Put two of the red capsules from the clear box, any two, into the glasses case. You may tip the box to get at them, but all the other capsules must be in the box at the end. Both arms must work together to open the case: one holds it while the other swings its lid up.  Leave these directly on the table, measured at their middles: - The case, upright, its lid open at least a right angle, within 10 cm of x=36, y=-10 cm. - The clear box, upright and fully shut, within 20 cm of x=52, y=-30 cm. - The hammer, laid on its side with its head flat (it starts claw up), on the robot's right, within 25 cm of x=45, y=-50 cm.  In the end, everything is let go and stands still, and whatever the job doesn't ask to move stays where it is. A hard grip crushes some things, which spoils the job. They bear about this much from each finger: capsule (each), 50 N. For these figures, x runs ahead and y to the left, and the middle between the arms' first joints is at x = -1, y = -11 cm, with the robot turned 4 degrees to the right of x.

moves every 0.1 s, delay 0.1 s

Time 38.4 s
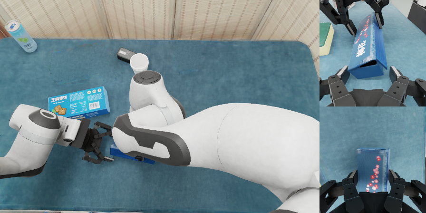C568 R484705292492593465480464409055e549572243 L460712296580557482478500402072e407573246

R503499498 L499500502
R503499499
R502499500
hold
R501499502
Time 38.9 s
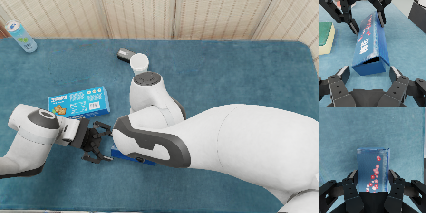C568 R485705291493593465480464409055e549571242 L459712296580557483479500402072e407573246

R500499502
R500499502
R500499502
R500499502
R500500502
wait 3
L500501500500500500488
L500501500500500500488
L500500501500500500488
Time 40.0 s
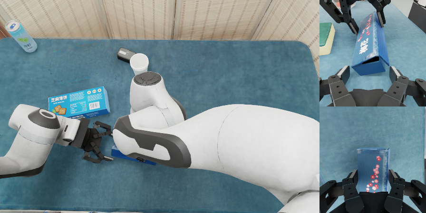C568 R485705291493593465480464409055e549571242 L460712296581557483479500402066e407573246

hold
hold
hold
hold
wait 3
R499500500500500500530
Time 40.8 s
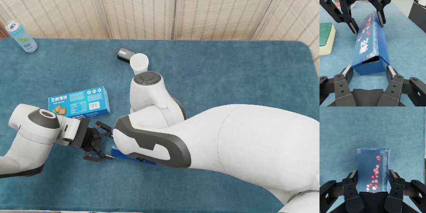C568 R485705291493593465480464409055e549571242 L460712297581557483479501402060e407573246

R499500500500500500530
R499500500500500500530
R499500500500500500523
R499501499500500500511
hold
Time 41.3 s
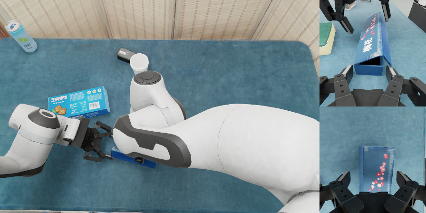C568 R485705291493594465480465409085e549571242 L460712297581557483479501402060e407573246

hold
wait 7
R500505498507500498500 L500500499500500501460
R500510497514500497500 L500500499500500501460
R499513495521500496500 L500500499500500501460
R500512491524500494500 L500500499500500501460
